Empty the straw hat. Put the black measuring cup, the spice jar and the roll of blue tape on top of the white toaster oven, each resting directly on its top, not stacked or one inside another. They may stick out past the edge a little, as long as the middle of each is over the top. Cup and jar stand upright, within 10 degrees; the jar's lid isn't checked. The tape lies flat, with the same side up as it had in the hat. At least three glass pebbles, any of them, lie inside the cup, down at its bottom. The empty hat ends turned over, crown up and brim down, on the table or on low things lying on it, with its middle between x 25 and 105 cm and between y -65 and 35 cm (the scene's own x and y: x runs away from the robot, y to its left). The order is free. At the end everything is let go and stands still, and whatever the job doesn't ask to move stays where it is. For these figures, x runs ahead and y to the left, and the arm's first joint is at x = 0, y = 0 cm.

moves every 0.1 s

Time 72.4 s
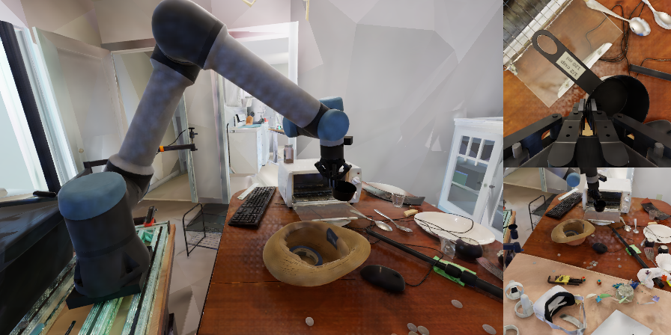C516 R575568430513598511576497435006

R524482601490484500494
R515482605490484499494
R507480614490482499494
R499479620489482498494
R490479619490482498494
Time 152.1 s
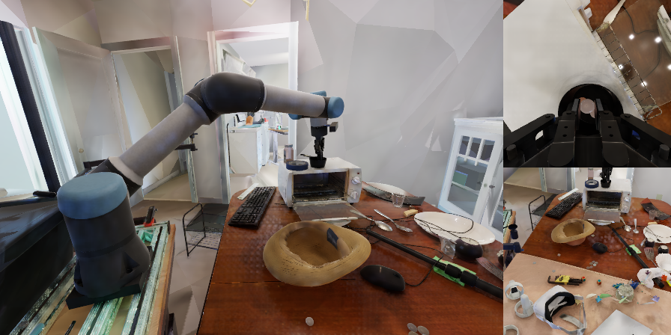C516 R583560494511599510453514413017

R499508499
R500503499
hold
R501497499
R501496500
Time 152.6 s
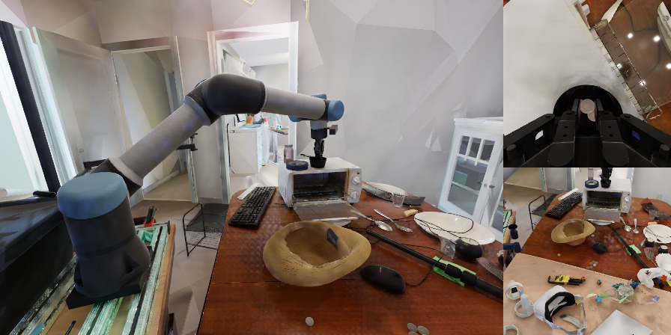C516 R583563493510599509453513413017

R501496500
R501496500
R501497500
R501497500
R501497500
R501498500
R501498500
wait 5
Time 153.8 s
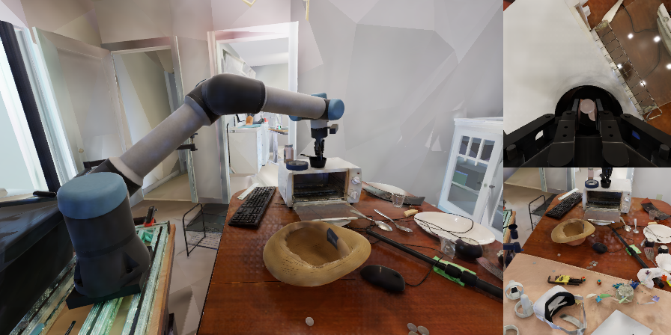C516 R583562493510599509453513413017

R500493500500500500514
R500487500500500500509
R500482500500500500509
R500478500500500500509
R500475500
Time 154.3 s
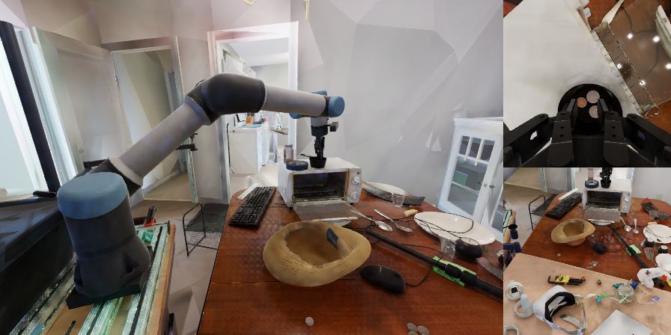C516 R583559493510599509453513413026

R500474500
R499473500
R499472500
R499477500
R500477500
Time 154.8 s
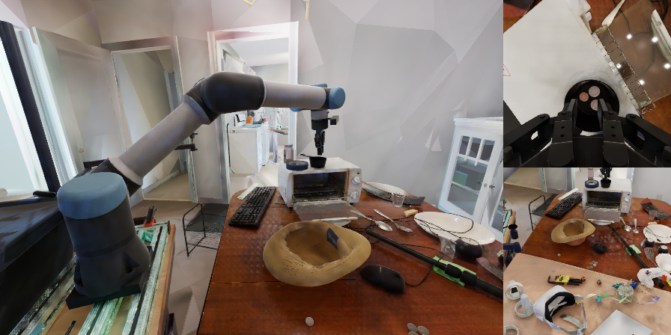C516 R583552493510599509453513413026

R500477500
R500476500
R500474500
R500473500
R500473500
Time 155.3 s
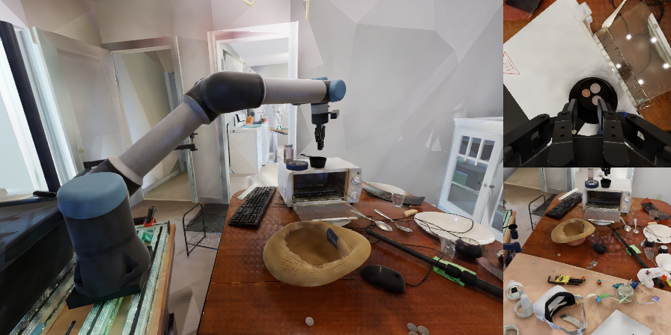C516 R583545493510599509453513413026

R500473500
R499473500
R499479500
R499486500
R500492500
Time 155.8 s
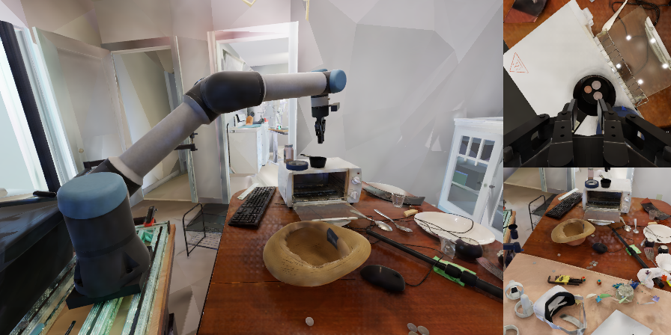C516 R583538493510599509453513413026

R500496500
hold
hold
R500502500
R500503500
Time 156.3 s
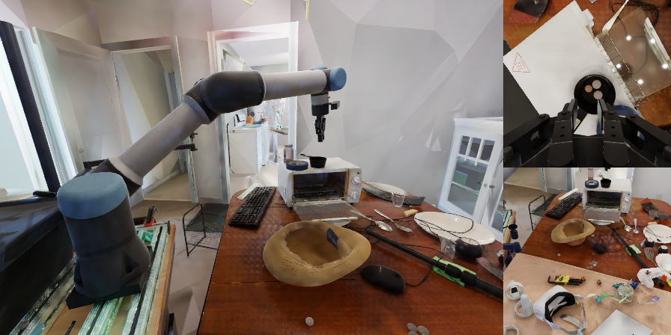C516 R583536493510599509453513413026

R500504500
R500504500
R500503500
R500503500
R500503500
R499502500
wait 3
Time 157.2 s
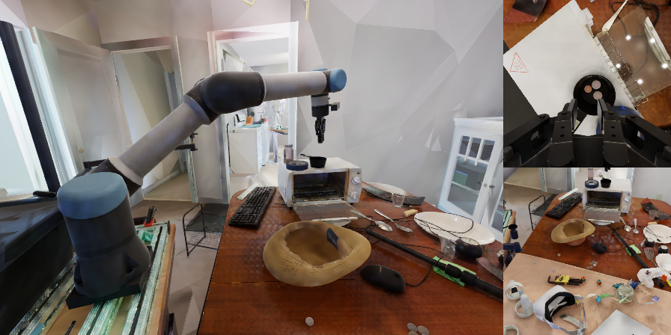C516 R583538493510599509453513413026

hold
R500498500
R500498500
R500498500
R502501496500501501500
R506510483499504505500
R511525462498509511500
R517542437497516519500
R520559411496522527500
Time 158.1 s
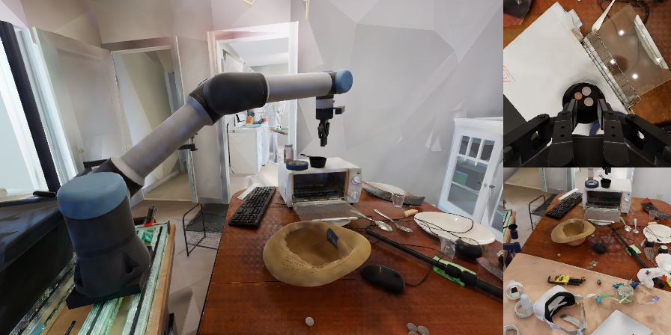C516 R585543486502600507446507416026

R520571387495529535500
R515558406496525529500
R510561392496530534500
R504562379496535539500
R501549401497529532500
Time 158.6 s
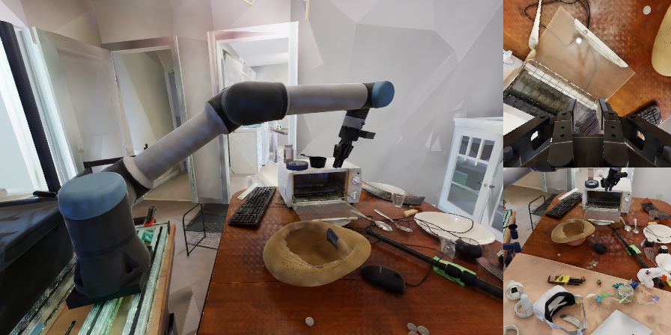C516 R590561454470595506426481435026

R495551386497534538500
R489548375498540543500
R490537399498533535500
R484535388499538542500
R480529382500542546500
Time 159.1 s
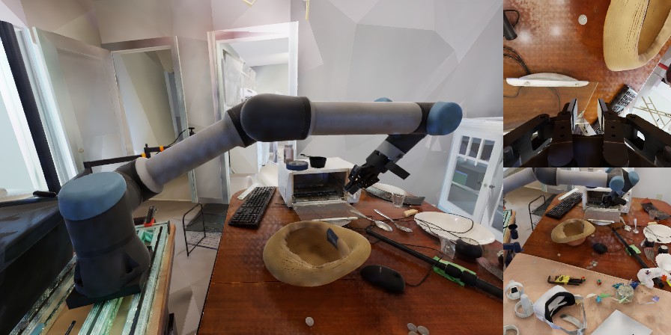C516 R587575420440577521422448465026

R483522406500534538500
R481517398501539543500
R480512395501541546500
R480507389502544550500
R481502387504546553500
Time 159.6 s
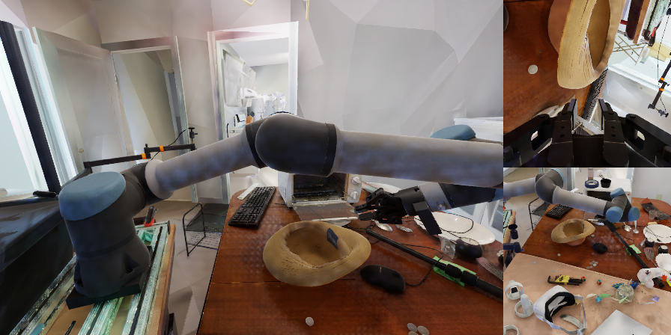C516 R581580388426544550446416494026

R484498392505544552500
R488495401506540548500
R492494413506534542500
R495495429505527534500
R497496448504520525500
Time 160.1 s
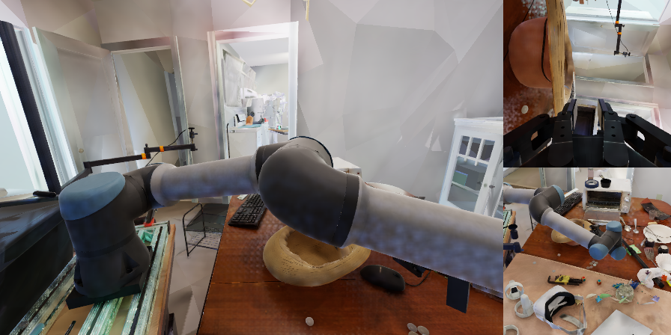C516 R578578359439508579490401502026

R498498466503513516500
R499500481502507509500
R500501490501504505500
R500502495501502503500
R500502498
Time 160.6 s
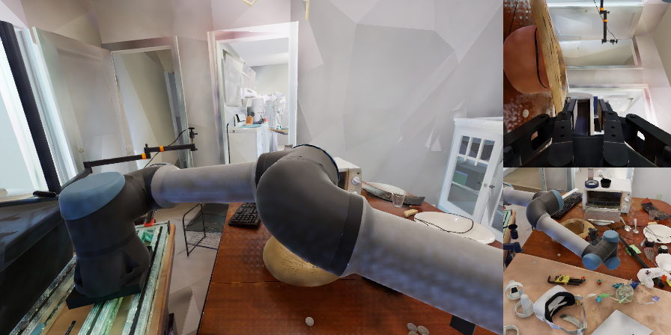C516 R577577353446500584501400501026

R500502499
hold
hold
hold
hold
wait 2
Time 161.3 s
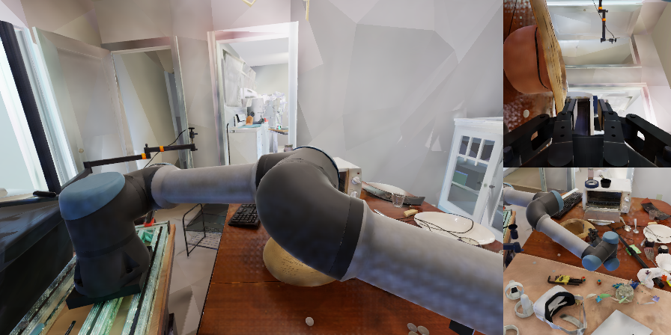C516 R577578353446499584502400500026

R497504498500500500524
R494509497500500500524
R491514496500500500524
R489516495500501499523
R489516494500501499509
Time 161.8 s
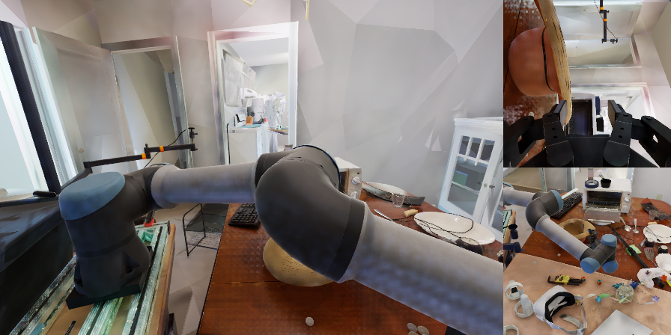C516 R576581352446499584502400500050

R488516494
R488516493
R488515494
R490512494
R490509498
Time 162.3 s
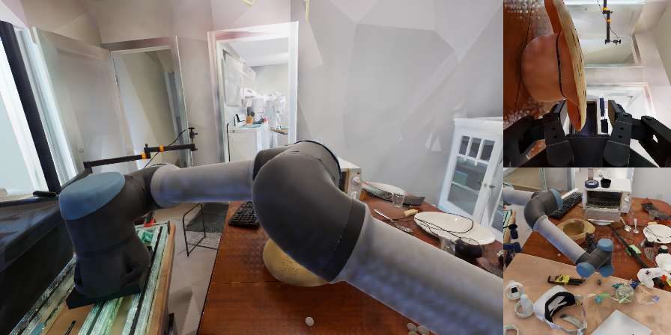C516 R572588350447499585502400500050

R490507501499501499500
R490503505
R491500508
R492498509
R493497510
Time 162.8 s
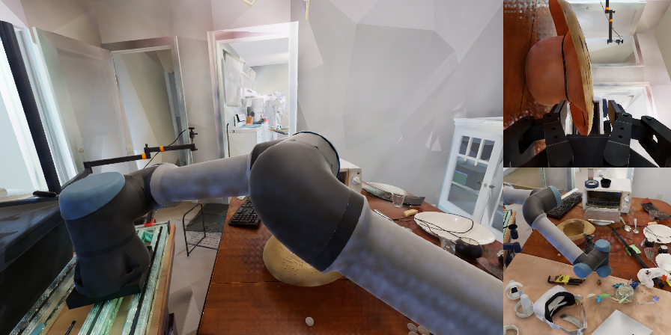C516 R569590352448500585502400501050

R494496510
R495496510
R495495509
R496495509
R496495508
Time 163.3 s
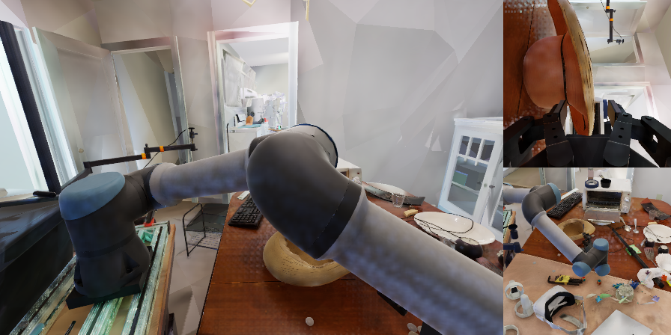C516 R568590354448500586502400501050

R497495507
R497495507
R497496506
R498496506
R498496506
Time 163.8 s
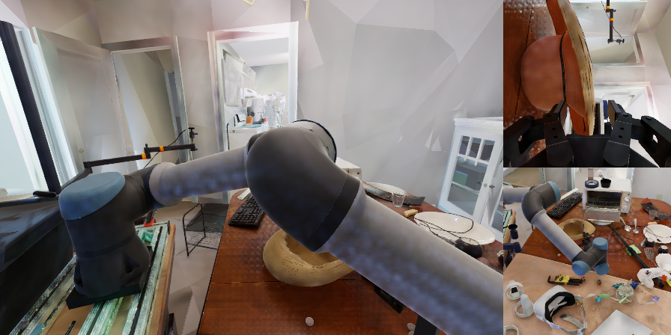C516 R567590355448500586502400501050

R498495506
R498495506
R498495505
R498495505
R498496505
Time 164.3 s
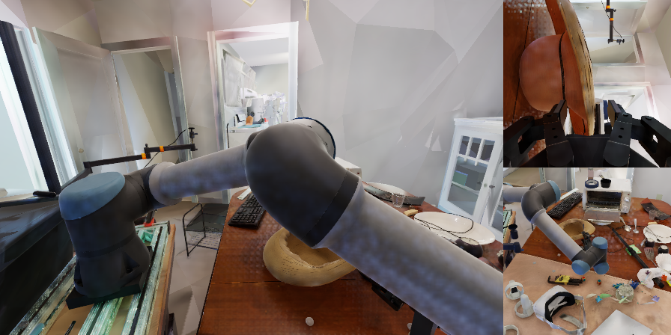C516 R566590357448500586502400501050

R498496505
R498496505
R498495505
R498495505
R499495504
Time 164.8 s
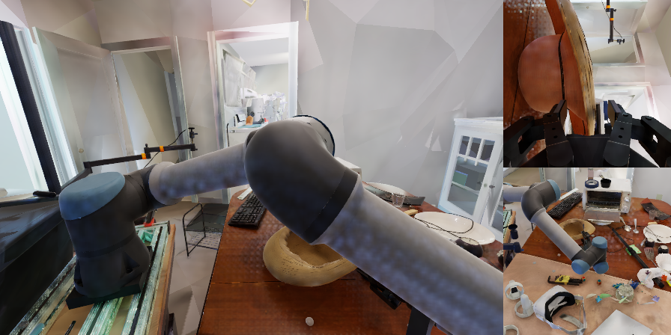C516 R566590357448500586502400501050

R499495503
R500496503
R500496502
R500496502
R500497501
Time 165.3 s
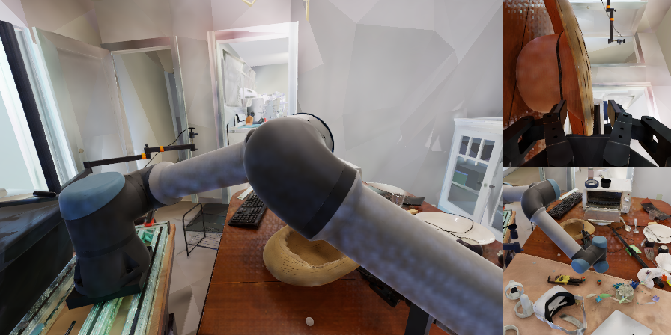C516 R565589358448500585501400501050

R500498501
hold
hold
hold
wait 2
R500501499500500501460
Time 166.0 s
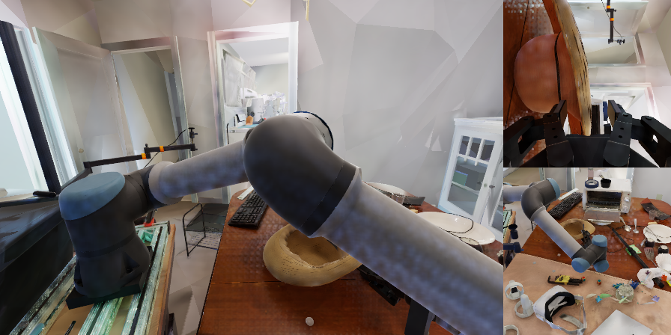C516 R565589358448500585501400501050

R500501499500500501460
R500501499500500501460
R500501500500500500460
R500502500501500500465
R500502500501500500480
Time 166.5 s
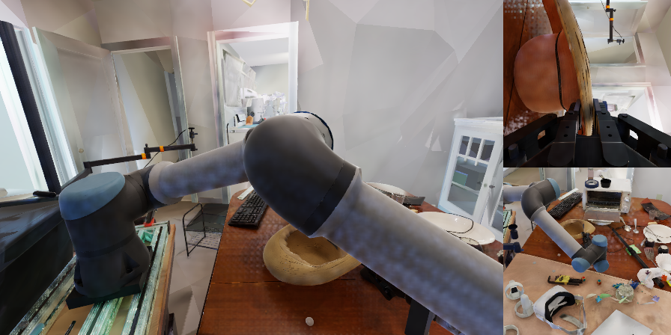C516 R565589358448500585501400501013

R500502500501500500487
R500502500500500500487
R500501500500500500487
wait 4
R499495501
R498489503
R497483504
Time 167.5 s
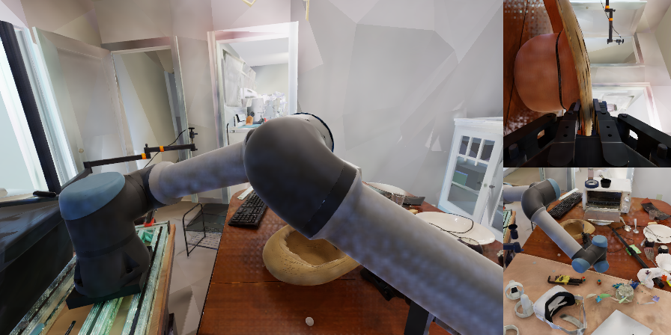C516 R565589358448500585502400500013

R497478505
R497474506
R497472507500500500488
R496471507500500500490
R497472507500500500490
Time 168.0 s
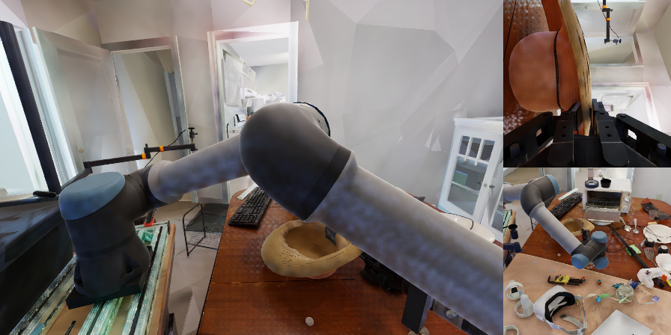C516 R564584360448499585502400500011

R497478505500500500490
R498483504
R499488503
R500491502
R500492502
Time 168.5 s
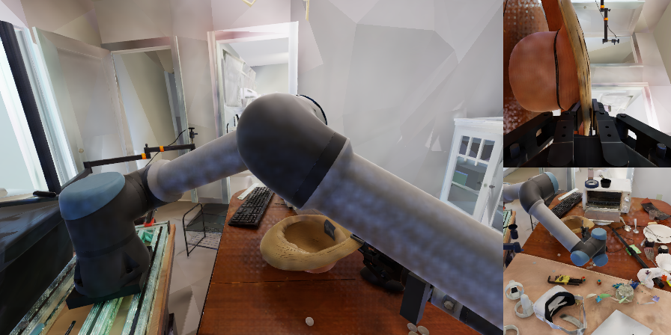C516 R564579361448499585502400500011

R500493501
R500495501
R500497501
hold
hold
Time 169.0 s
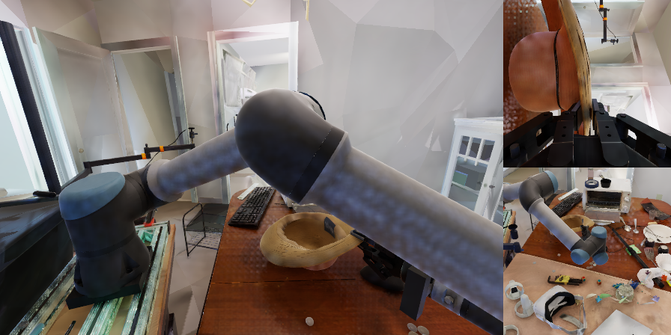C516 R564578361448499585502400500011

hold
R500502499
R500502499
R500502499
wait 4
R500499499506498494490
R499496499511496488490
R499493500517495483490
R499491500520494479490
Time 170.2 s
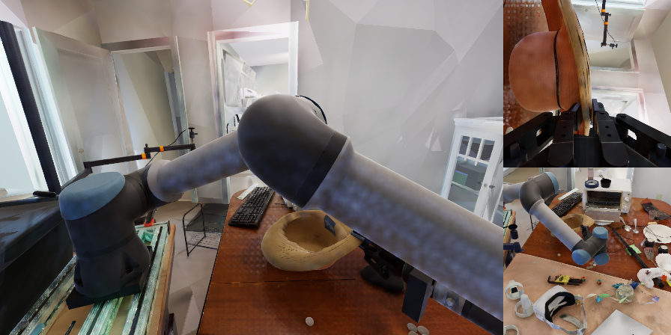C516 R564577361446498584494400493010

R499490501522494478490
R499490501523493477490
R499489501523493477490
R499489501524493476490
R499489501524493476490
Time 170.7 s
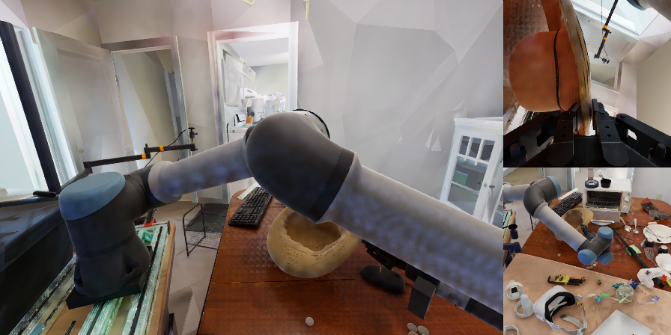C516 R563574361439492579472409469010

R499489501524493476490
R499490501524493476490
R499490501524493476490
R498491501524493476490
R498491501524493476490
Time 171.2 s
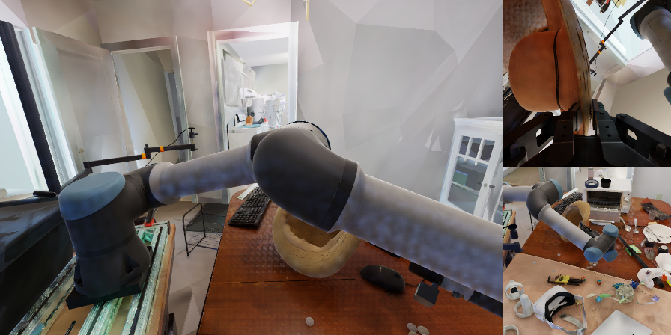C516 R563571360431490572454430446010

R498492501524493477490
R499493501523493477490
R499495501523493477490
R499497501523493476490
R499500501524493476490
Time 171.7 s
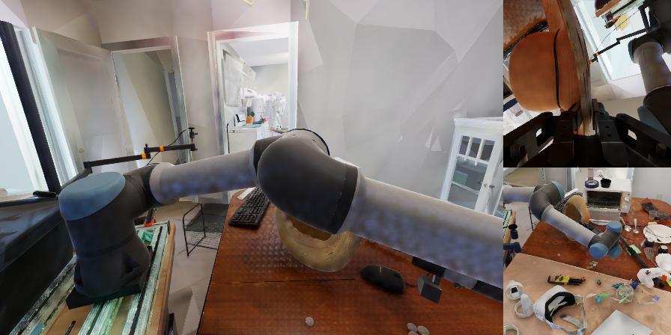C516 R563569360424491564444458428010

R499503501524493476490
R499506501524493476490
R499509501524493476490
R499512501524493476490
R499515501524493476490
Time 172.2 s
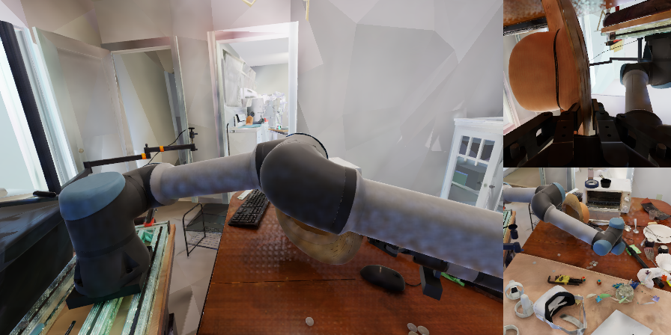C516 R562570360418496557443492418010

R499518501523493477490
R499520501523493477490
R499522501523493477490
R499524501523493477490
R499520502518494482490
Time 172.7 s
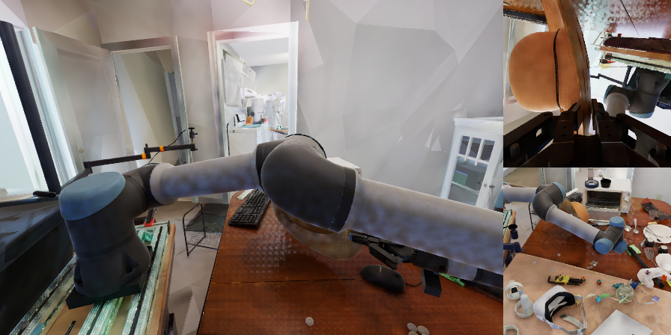C516 R562577360414503551451525416010

R499520502518494482490
R499520502518494482490
R500515502515495485490
R500516501516495483490
R500516501517495482490
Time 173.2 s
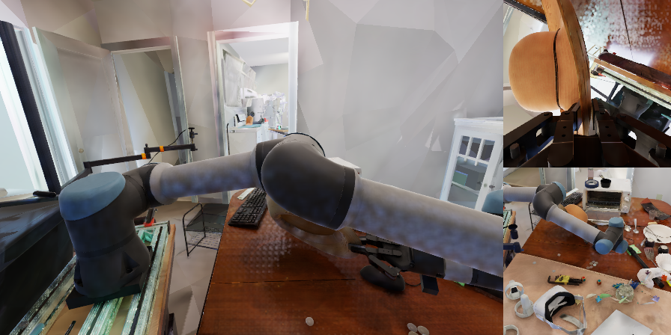C516 R562583360413510548462547420010

R500513501514496485490
R500515501516495483490
R500516501517495482490
R500513501515495484490
R500515502516495483490
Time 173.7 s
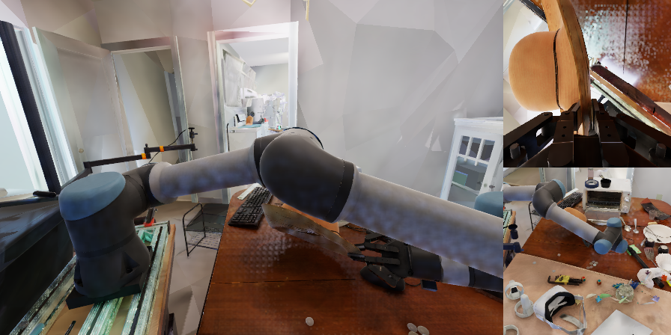C516 R562589360413517546475565428010

R500516502517495482490
R500513502515495485490
R500515501516495483490
R500515501516495483490
R500513501514496484490
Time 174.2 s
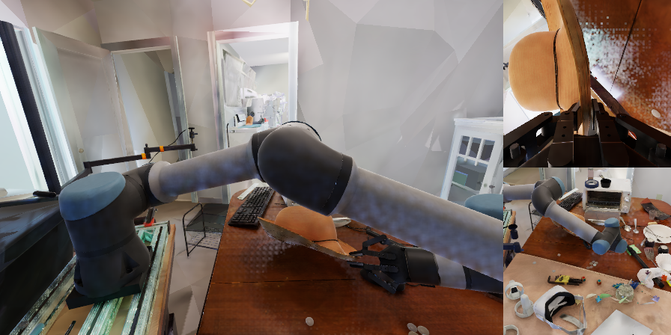C516 R562595360414524545490579440010

R500513501515496484490
R500513501514496485490
R500512501514496485490
R501509501512497488490
R501508501511497489490
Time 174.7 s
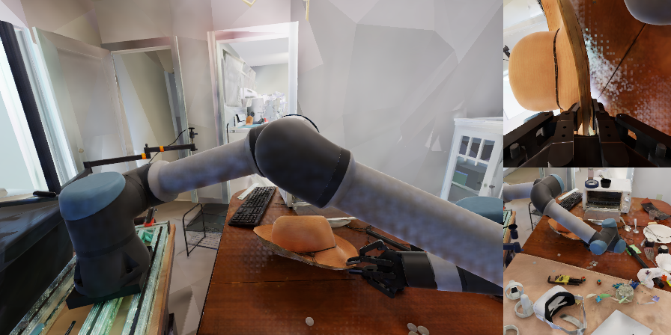C516 R562600360416530545505587452010

R501508500510497490490
R501507500509497490490
R501507500508498490490
R501506500508498491490
R501505500507498492490
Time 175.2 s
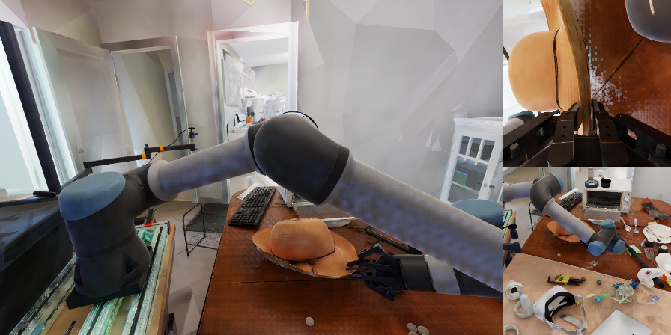C516 R562603361418533546515591460010

R500503500505499494490
R500502500504499496490
R500502500503500497490
R501501500502500498490
R501501500
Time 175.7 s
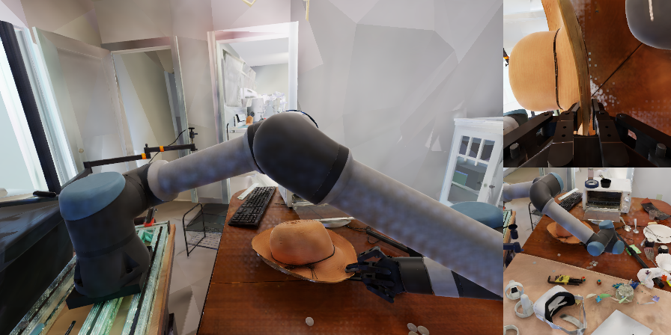C516 R562605361419535546519591464010

R501502500
hold
R500502500501500499490
R500503500
R500504500
R499504500
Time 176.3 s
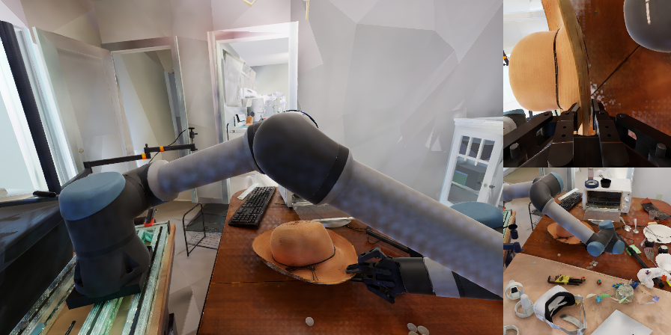C516 R562606360419536546520591465010

R499505500501500499490
R499505500
R499505500
R499505500
R499505500
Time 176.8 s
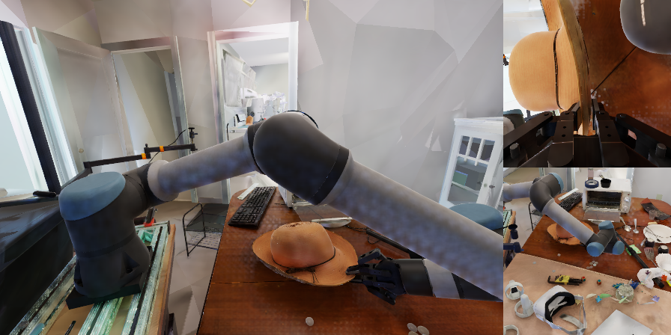C516 R562607360419536546521591465010

R498505500501500500490
R498504501
R498503501
R498502501
R498502501
R499501500
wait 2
